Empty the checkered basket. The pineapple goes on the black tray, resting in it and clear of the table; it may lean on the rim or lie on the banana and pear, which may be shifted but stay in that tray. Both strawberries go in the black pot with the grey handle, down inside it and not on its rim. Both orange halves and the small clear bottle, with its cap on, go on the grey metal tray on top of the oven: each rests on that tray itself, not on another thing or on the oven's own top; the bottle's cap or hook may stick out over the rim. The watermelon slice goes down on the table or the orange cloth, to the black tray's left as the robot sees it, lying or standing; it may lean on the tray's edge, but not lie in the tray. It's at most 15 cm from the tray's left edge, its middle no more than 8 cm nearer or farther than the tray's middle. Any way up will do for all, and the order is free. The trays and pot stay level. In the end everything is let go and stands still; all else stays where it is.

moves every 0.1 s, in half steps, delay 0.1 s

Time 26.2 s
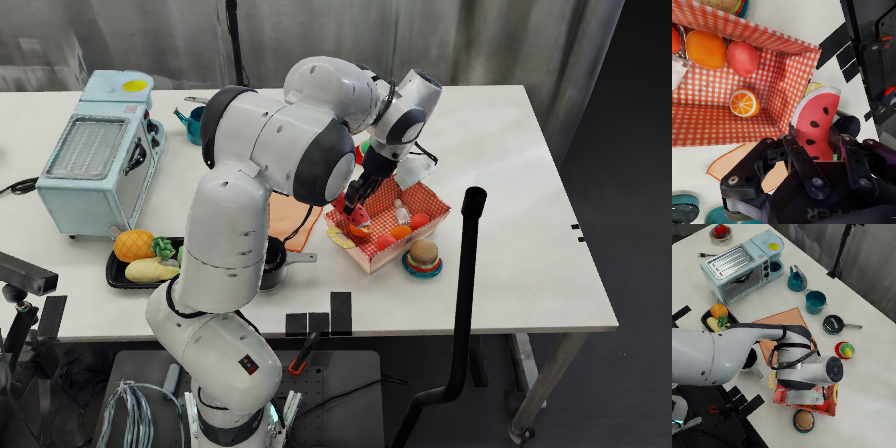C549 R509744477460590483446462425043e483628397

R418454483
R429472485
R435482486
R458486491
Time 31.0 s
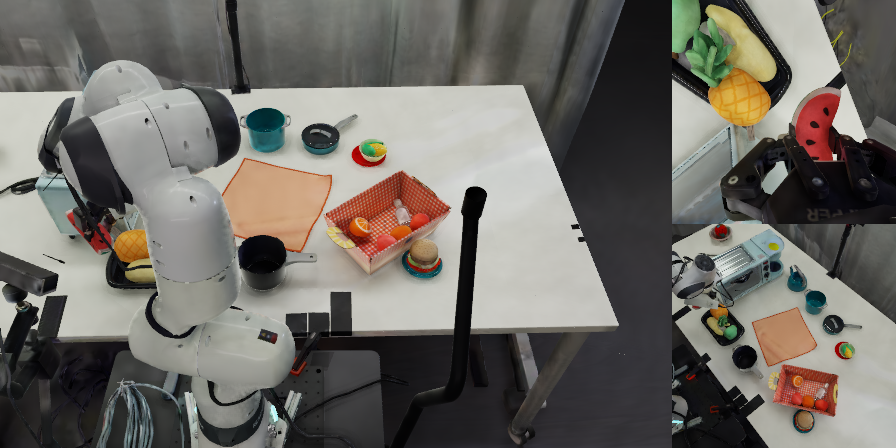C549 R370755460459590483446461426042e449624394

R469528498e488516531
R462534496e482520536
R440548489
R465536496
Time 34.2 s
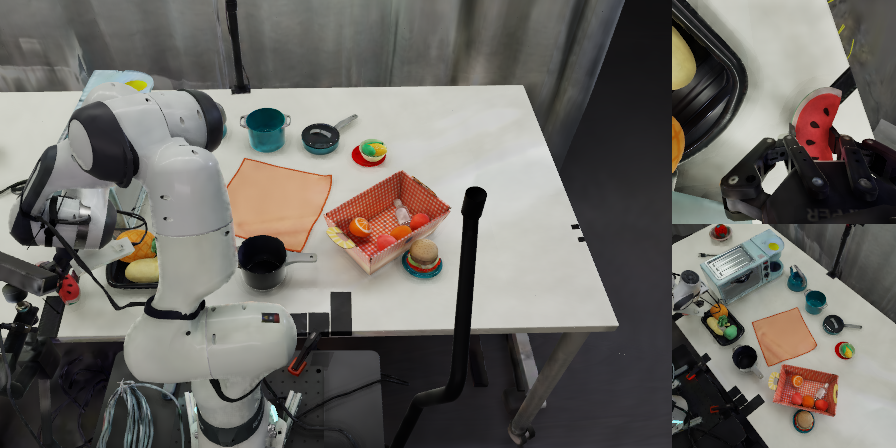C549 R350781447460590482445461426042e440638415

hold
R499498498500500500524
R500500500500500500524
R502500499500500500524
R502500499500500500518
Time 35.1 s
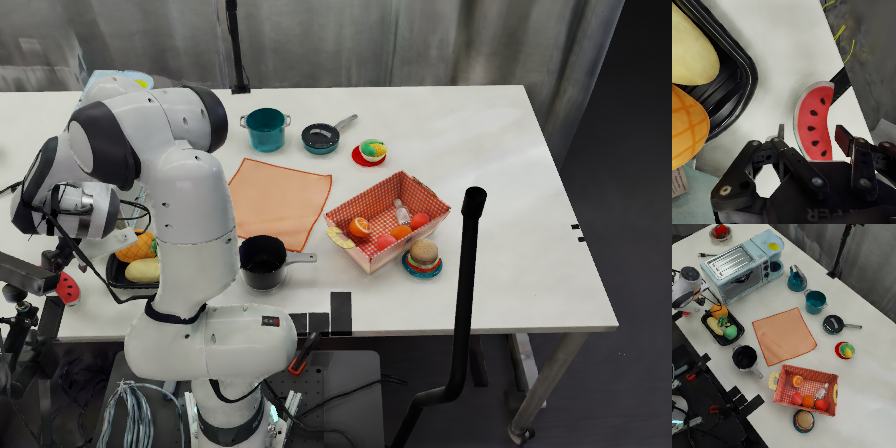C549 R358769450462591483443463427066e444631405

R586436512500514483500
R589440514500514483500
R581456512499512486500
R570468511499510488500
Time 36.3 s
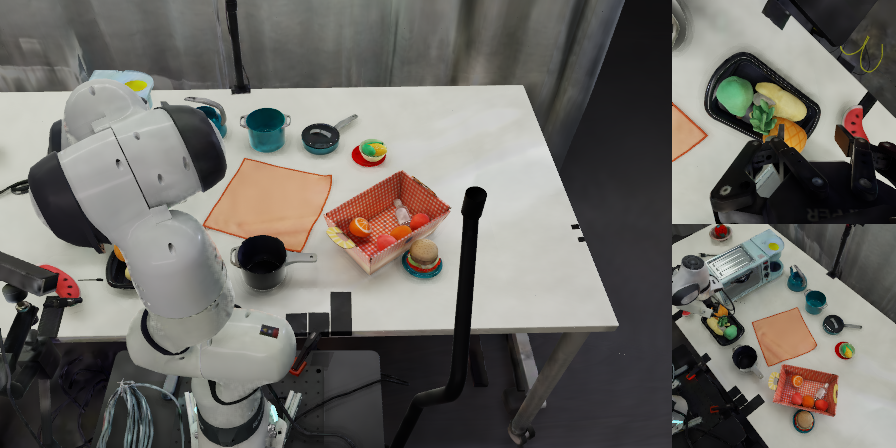C549 R399750458483598490420480443066e448619374

R576494516501510487500
R548496507500504493500
R542500506500504493500
R557502510498508491500
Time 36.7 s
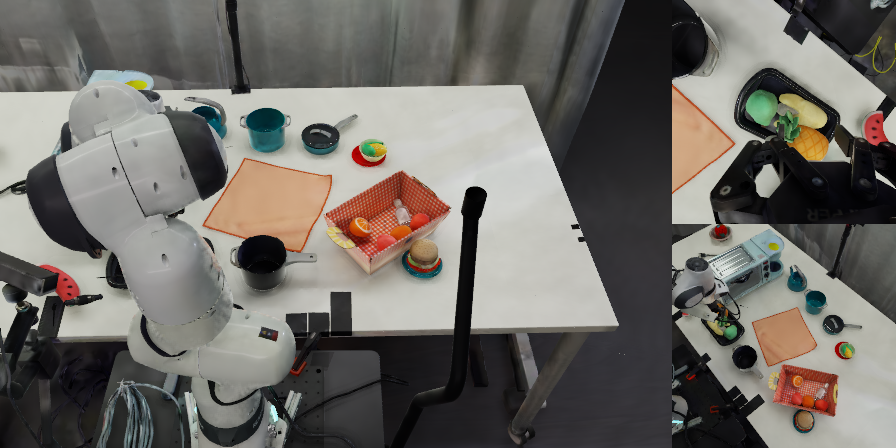C549 R409750460488599491417485446066e448619372

R576500516499510488500
R544500510500506493500
R540498508500506493500
R556500508500508490500
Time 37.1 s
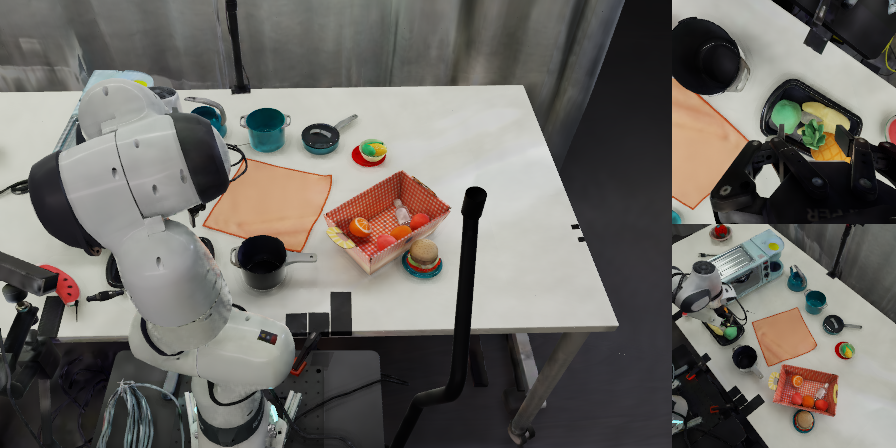C549 R423750463495599491413491452066e449618372

R577500513499508488500
R546502508500504493500
R540500508500506493500
R556500511500508490500
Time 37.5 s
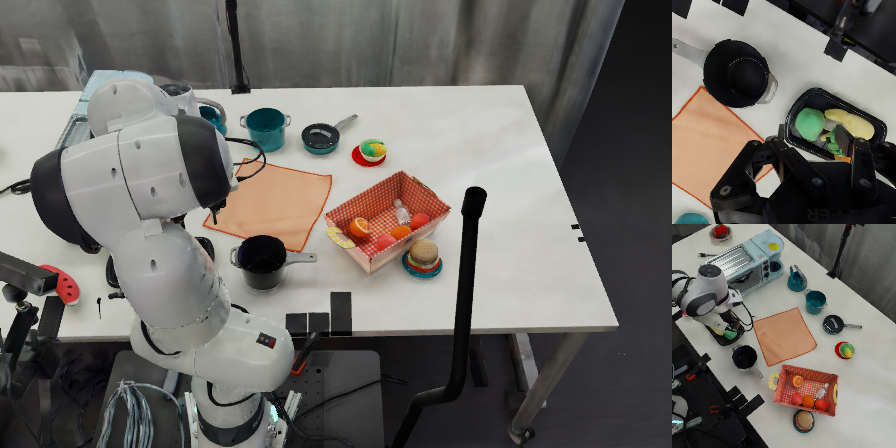C549 R434750465501600491410497457066e450618372

R576500516500510490500
R546500508498506494500
R539502509500504493500
R552502514500508490500
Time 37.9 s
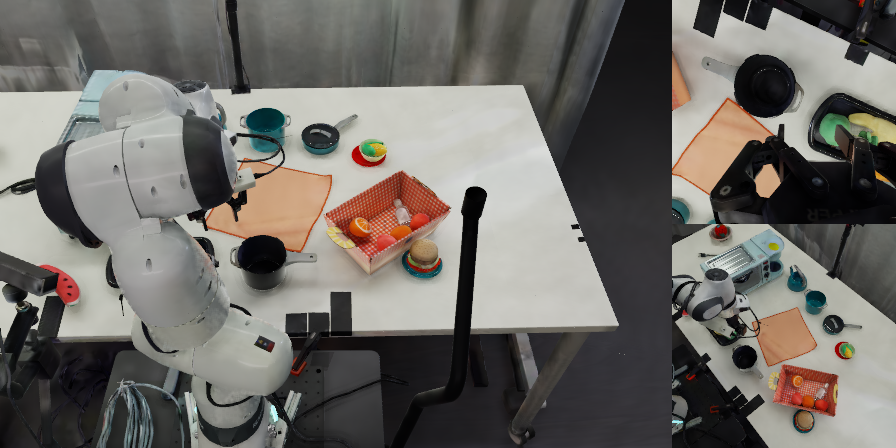C549 R446749467507599491407503462066e451618374

R575502517500510490500
R547502513498504494500
R540502510500504493500
R553500511500508490500
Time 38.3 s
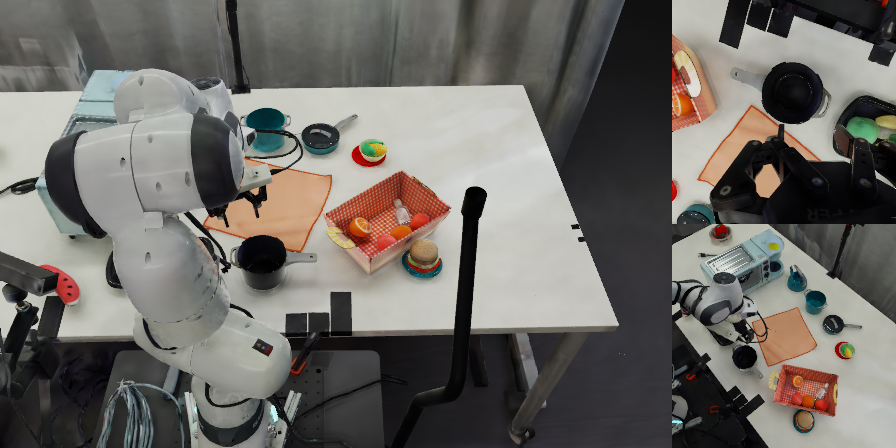C549 R458749469513599491406509467066e453619376

R575502514499510488500
R547504513498506494500
R541502512498506494500
R553498511501508492500
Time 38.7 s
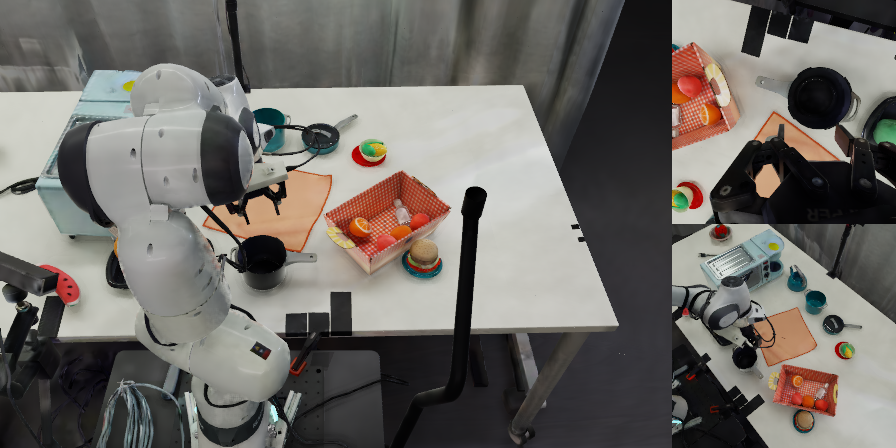C549 R467749472517598490405514472066e455619379

R575500514500508490500
R546506511498504494500
R542504514500506493500
R554500512500508490500
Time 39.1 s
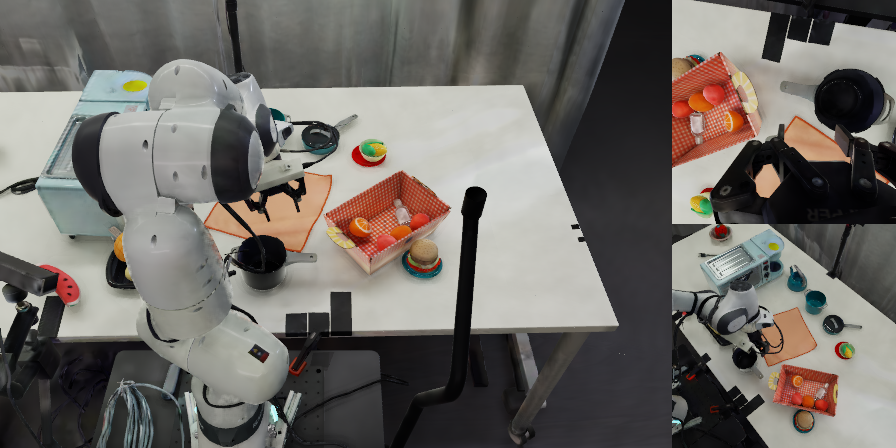C549 R479749474523597489405520477066e458619382

R575500514499510488500
R546506511498506494500
R542502514500506493500
R553498511500508490500
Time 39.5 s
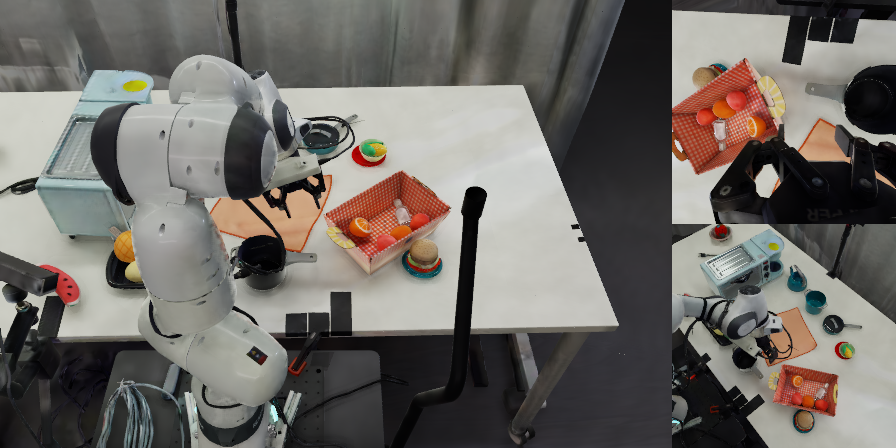C549 R491749476529595488405526483066e462620386

R575502514500508490500
R548506512499506496500
R544508512498506494500
R552506514500506490500
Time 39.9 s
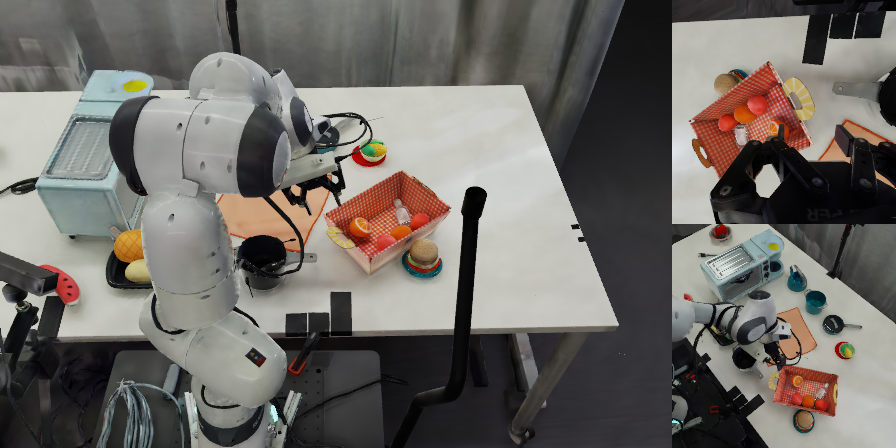C549 R503749478533593486406532488066e466622390

R572512517500508490500
R547512510499506496500
R538518512500506493500
R544522512499508488500
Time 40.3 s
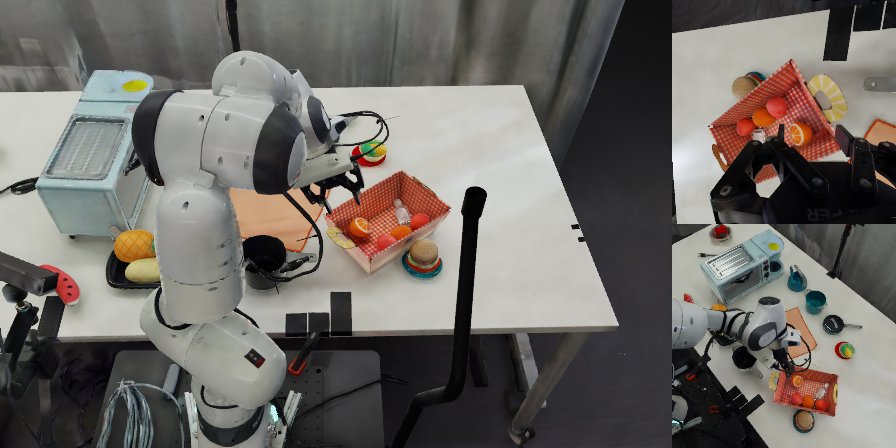C549 R514751480538591484408538493066e471624395

R557532513499510488500
R544526512500508493500
R526518508500504493500
R515518504500504493500
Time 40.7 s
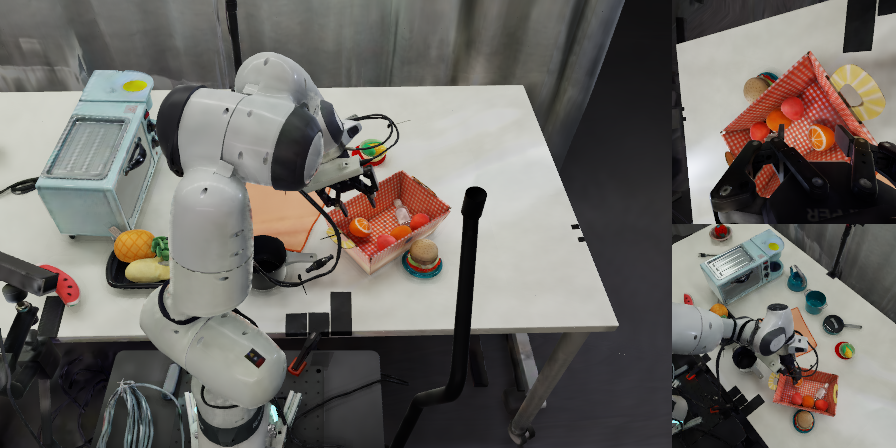C549 R524756482544588482411545499066e476628400

R514524505499504496500
R514522505500504497500
R512514506
R510512503500502497500e496508515
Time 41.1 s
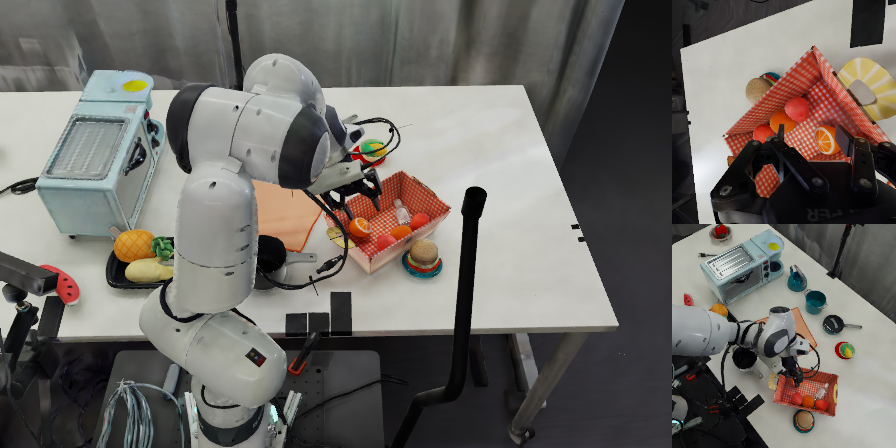C549 R526760483546587481412547501066e478629403

R510514503498502497500e497510517
R506516505498502497500
R508516504
R507508502
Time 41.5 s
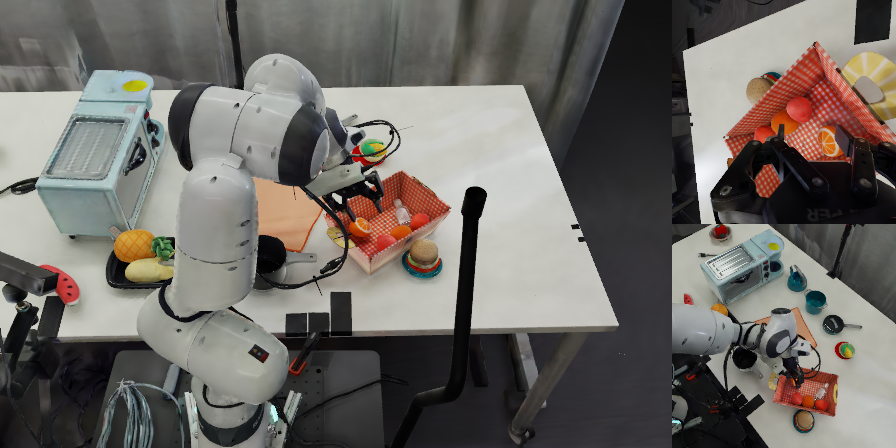C549 R528762483547586479413549502066e478631405

R503504500
hold
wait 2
R512528493502502499500
R525552487502502496500
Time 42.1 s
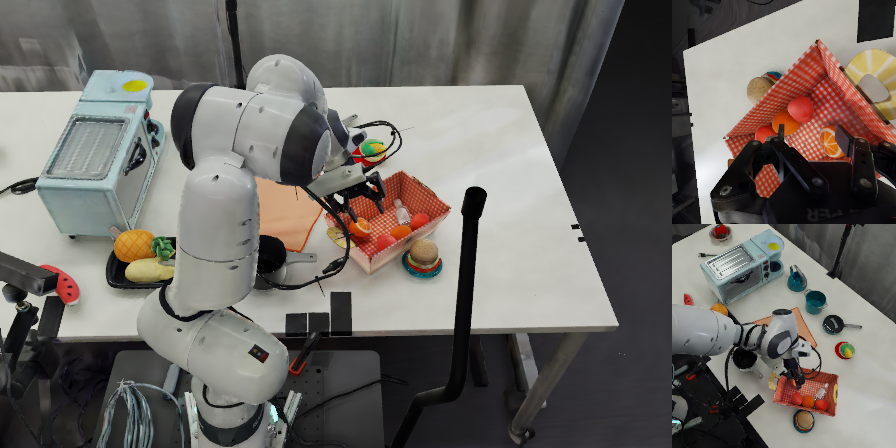C549 R530765482548585479413549503066e480633407

R534566485
R528552491
R524534495
R515526497
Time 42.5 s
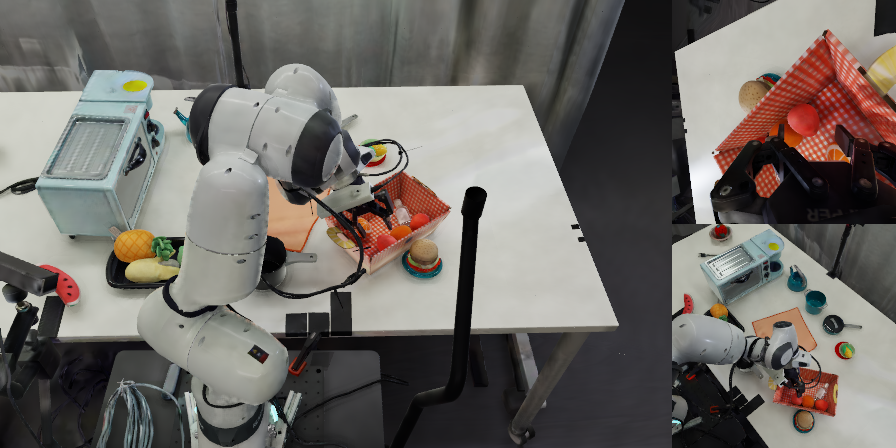C549 R535775480549585480414550503066e483636411

R512524496
R513520498
R513518498
R509518498
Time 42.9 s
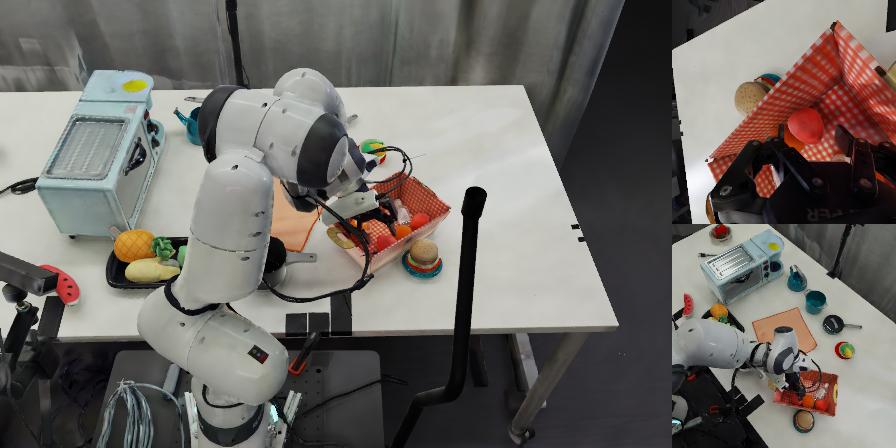C549 R537779479549585480414550503066e485638412

R507514500
R507512500
R509514498
R509516498
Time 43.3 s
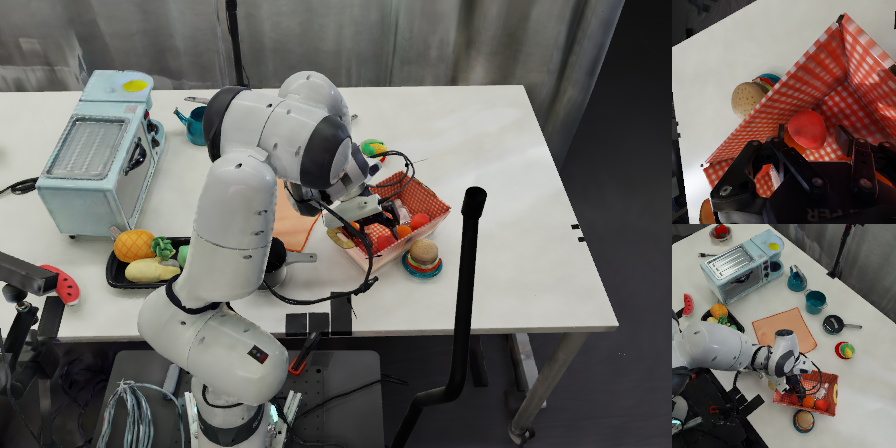C549 R539782478549585480414550503066e486639414

R506510501
hold
hold
hold
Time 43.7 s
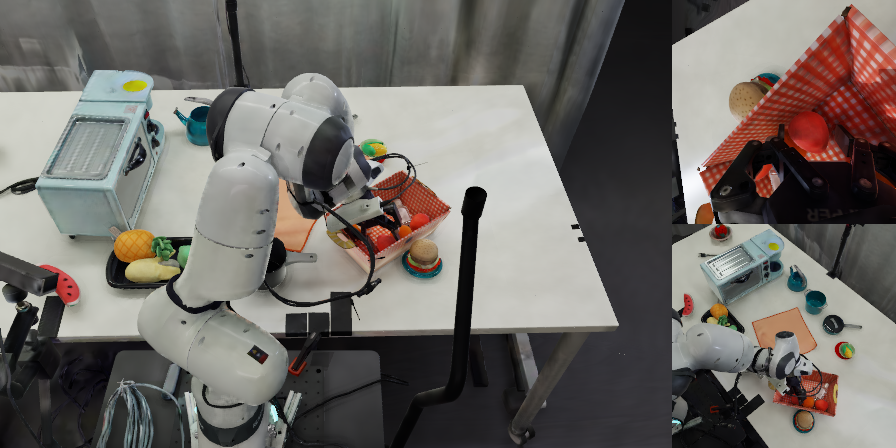C549 R539783478549585480414550503066e487640414

hold
R500500500500500500460
R500500500500500500460
R500500500500500500460
R500500500500500500460
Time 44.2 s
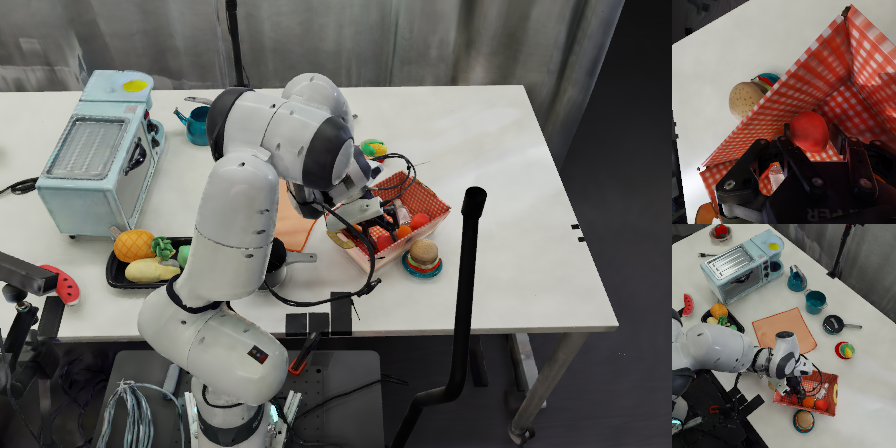C549 R539783478549585480414550503044e487640414

R500498500500500500460
R499500498500500500460
R481464504500500500460
R462430513500500500460
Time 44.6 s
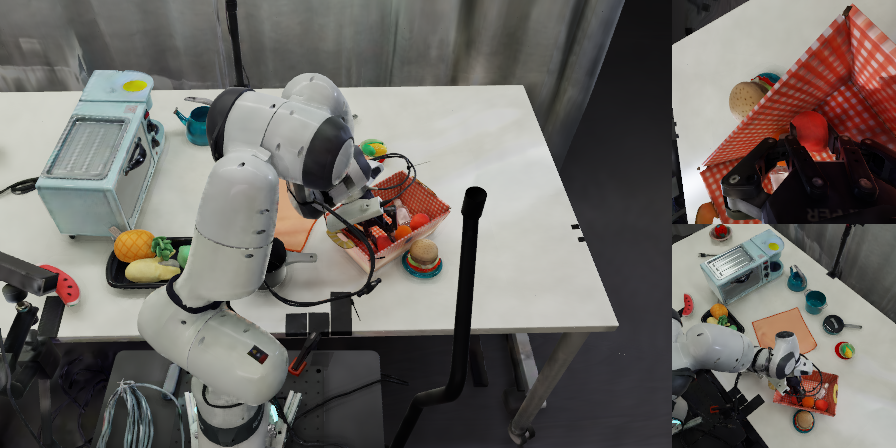C549 R539781479549585480414550503040e485638412

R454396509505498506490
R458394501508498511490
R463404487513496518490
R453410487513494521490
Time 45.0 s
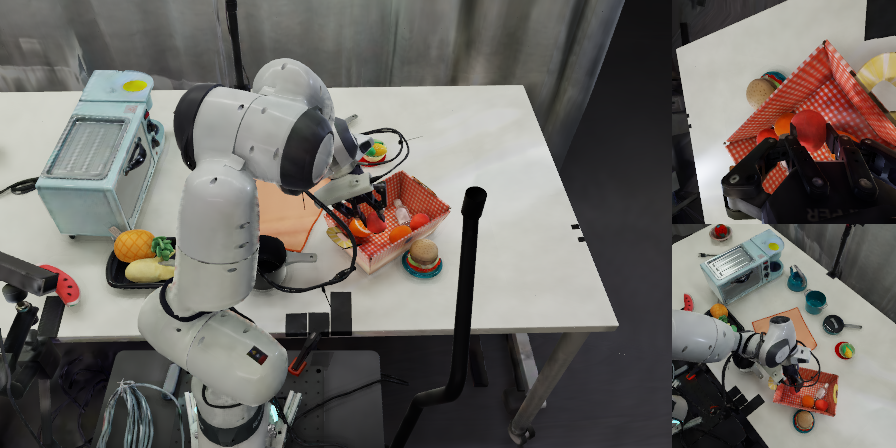C549 R530760481543589487410544504029e476628400

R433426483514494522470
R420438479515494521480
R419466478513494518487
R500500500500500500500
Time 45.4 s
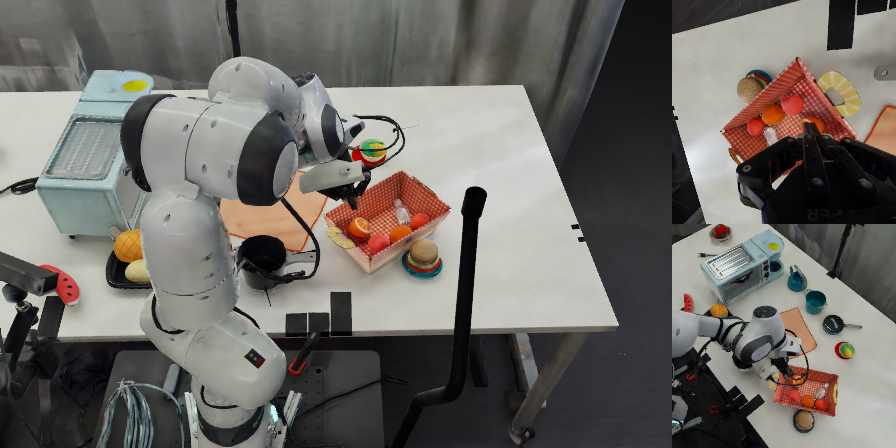C549 R514746477531595497405532504000e467621386

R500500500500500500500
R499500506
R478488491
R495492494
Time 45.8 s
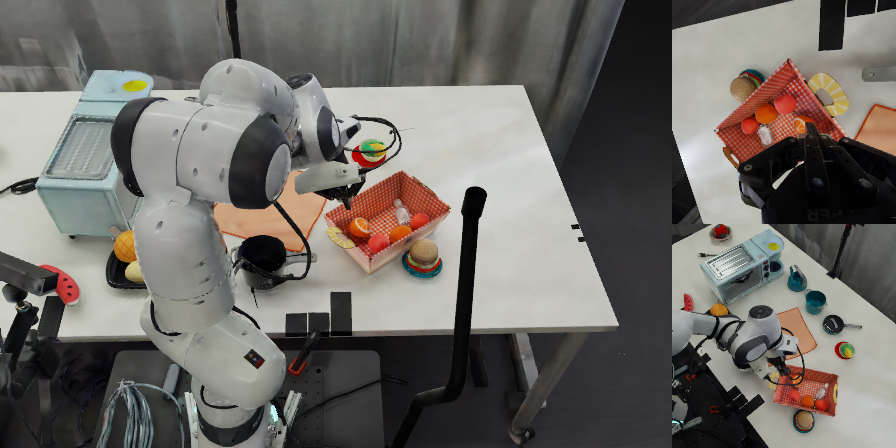C549 R514746477531595498405531504000e466620384

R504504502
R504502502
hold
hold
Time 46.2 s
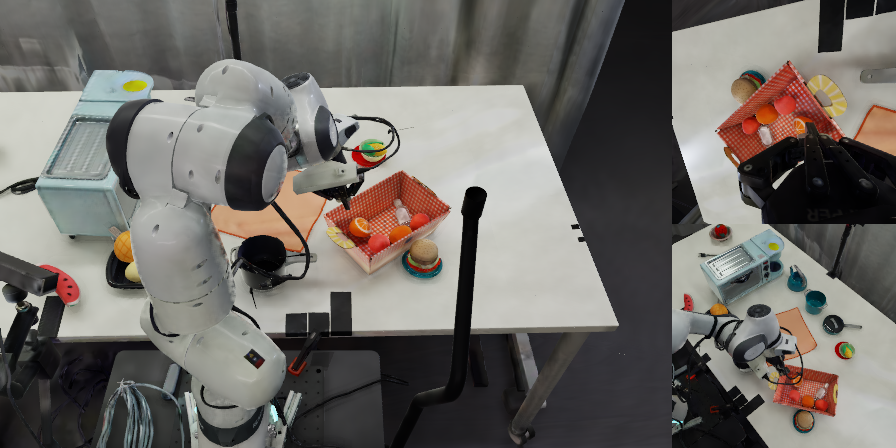C549 R515746477531595498405531504000e466620384

hold
R521522505498506501540
R537540510500512503540
R547550513497512502540
R528528511498506501540
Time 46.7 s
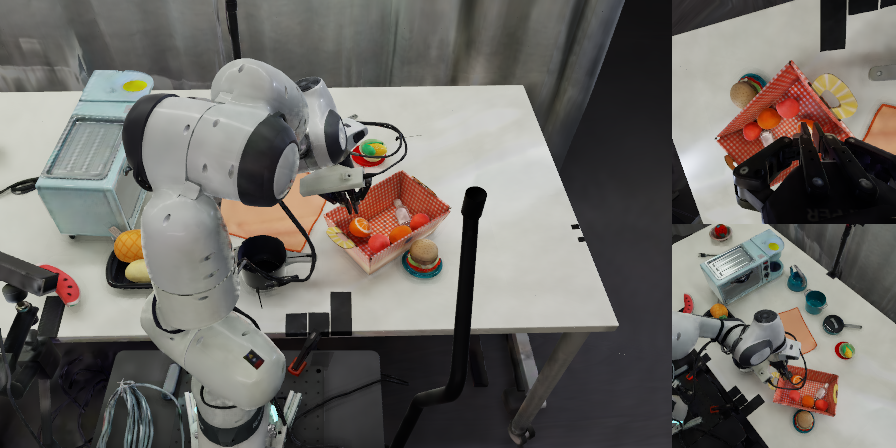C549 R521753478529596495405529510020e470622388

R516514508499504498540
R516514505500506500538
R521524505498506501529
R520522507500504500520
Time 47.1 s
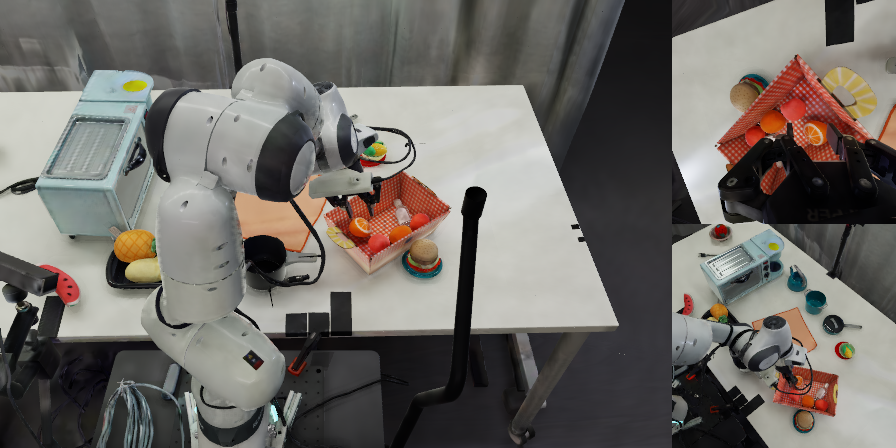C549 R525758480528596493405528514060e475624393

R514512505499504498512
R510510503
R512510503500504500500
R512512503
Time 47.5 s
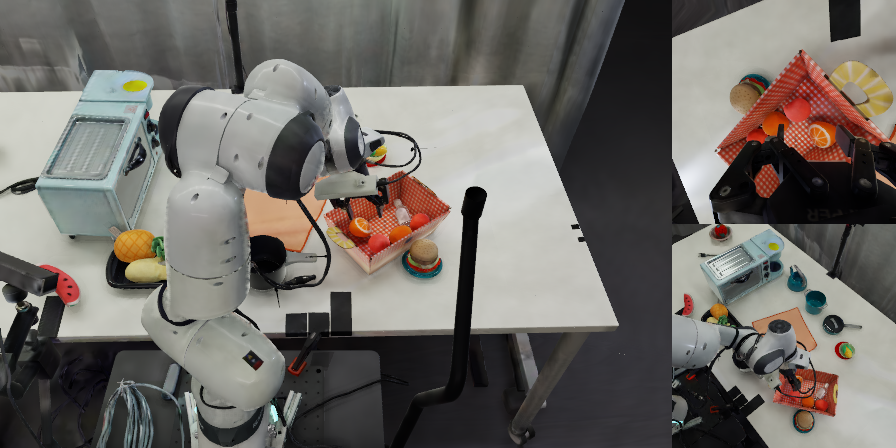C549 R527759480528596492405528516068e477626396

R512512503500502500500
R508508504
R505504504
hold
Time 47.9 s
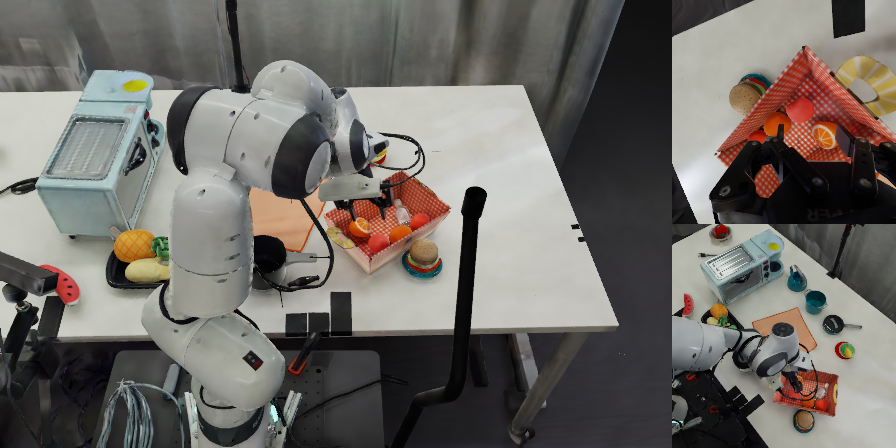C549 R528761481527596492406528517068e478627397

hold
hold
R509528496499502498500
R515554494500504500500
R522570496
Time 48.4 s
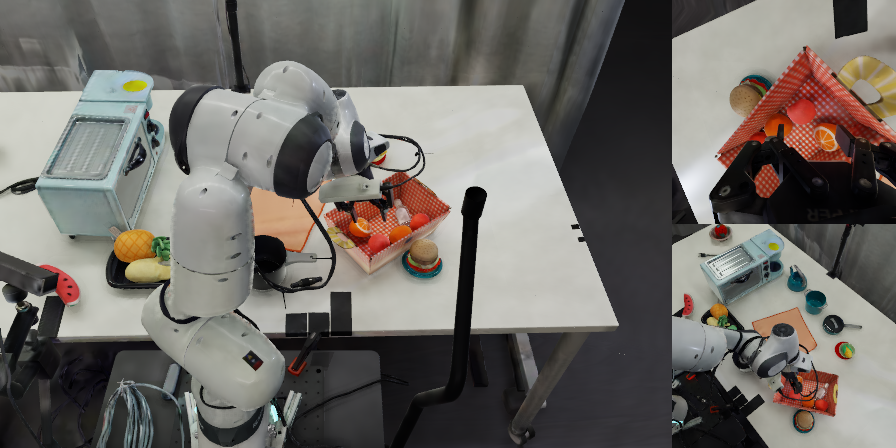C549 R529766479527596491406529518068e480628399

R520556500
R514538499
R507526500
R508524501
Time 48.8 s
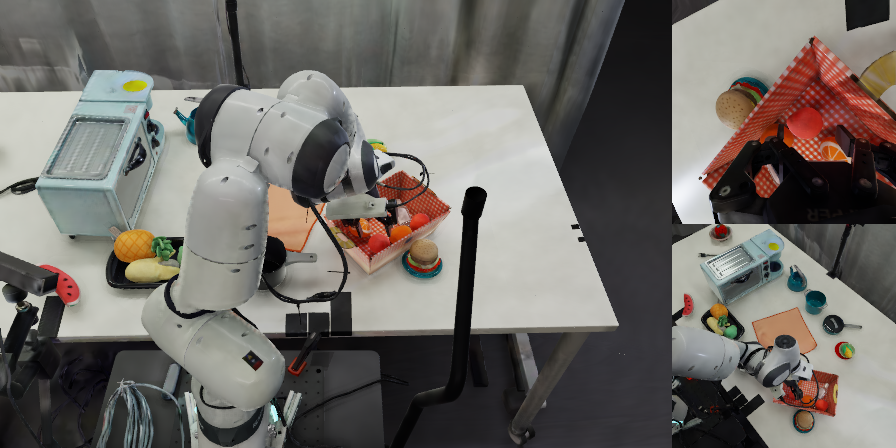C549 R532776479527596491406528518068e486633405

R508520501
R508520501
R506516501
R506514501
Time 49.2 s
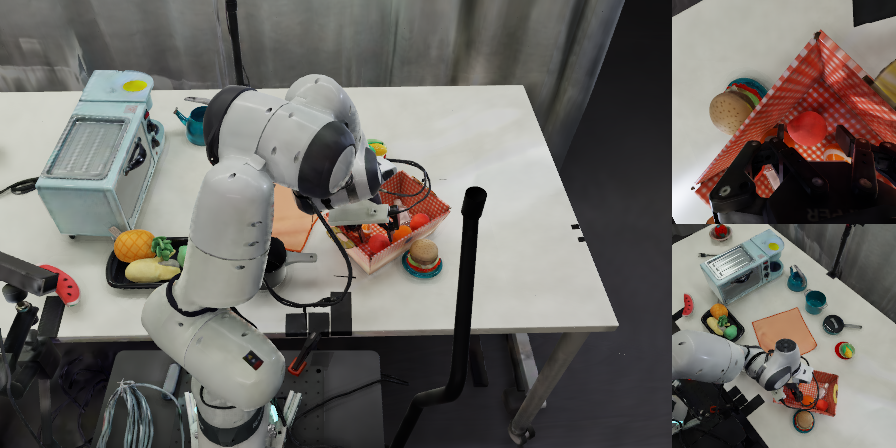C549 R534780478527596491406528518068e487635406

R504514502
R506514501
R506514501
R504508502
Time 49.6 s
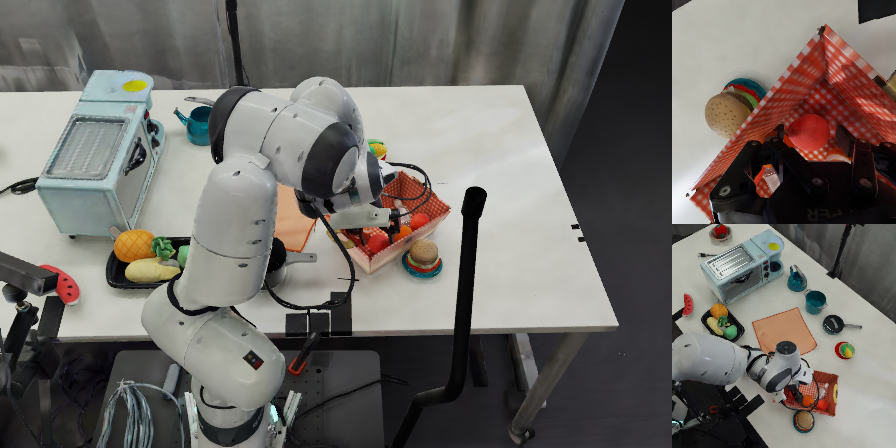C549 R534782478527596491406528518068e488636407

R500502503
R500500503
hold
hold
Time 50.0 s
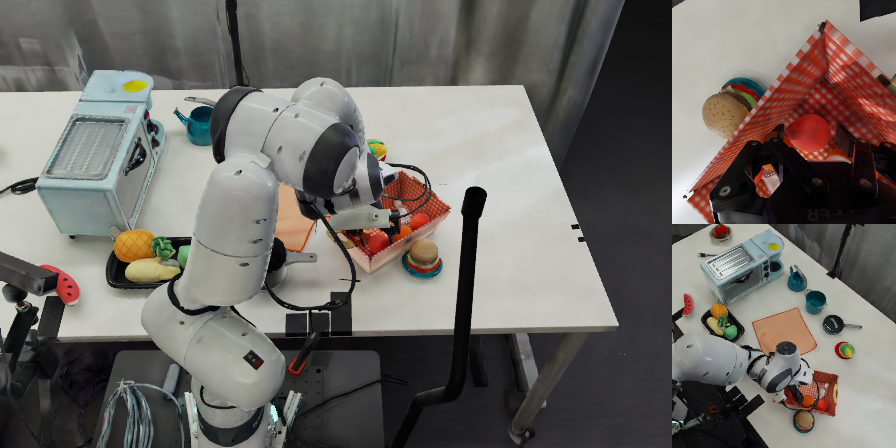C549 R534783478527596491406528518068e489636408

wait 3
R500500500499502498460
R500500500500502500460
R501500502500500500460
R503500500500500500460
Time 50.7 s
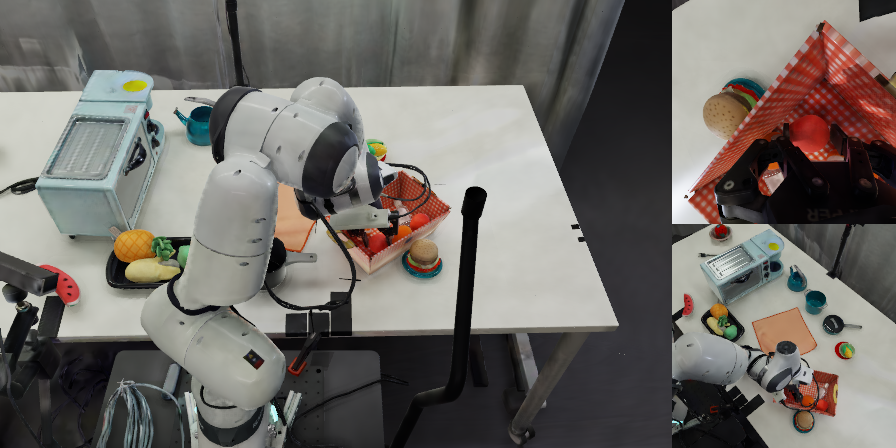C549 R535783479528596491406529519049e488636408

R500500500498500501460
R498498501498500501460
R487464502500500500460
R476430505
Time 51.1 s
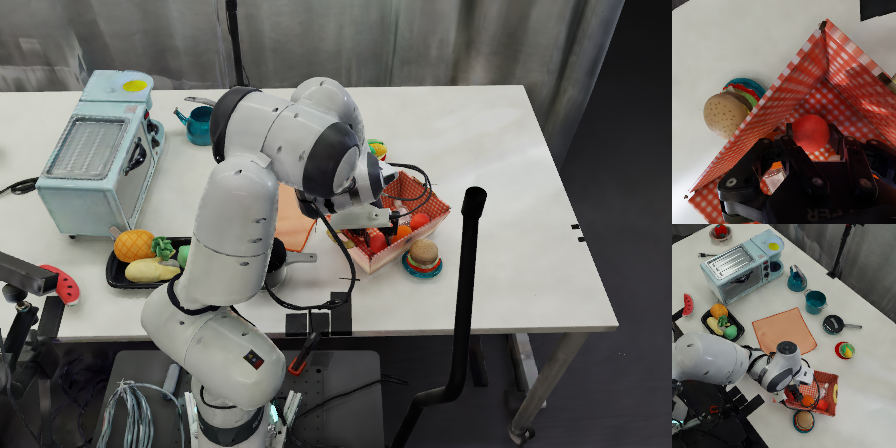C549 R534781479527596491406529519049e486634406

R462400498502498503490
R452400493505496506490
R447412485507494510490
R440416482507492510490
